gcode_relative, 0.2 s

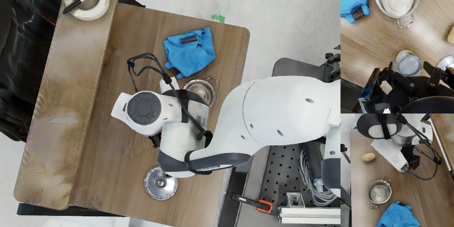R 636 29 40, 0 0 -100, -65 76 0, 84. Camera 551 118 1175, 4 -12 -99, -95 -30 0

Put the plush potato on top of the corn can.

G91 G1 X-8.4 Y-0.3 Z15.6 A0.0 B0.0 C0.0 S84.2
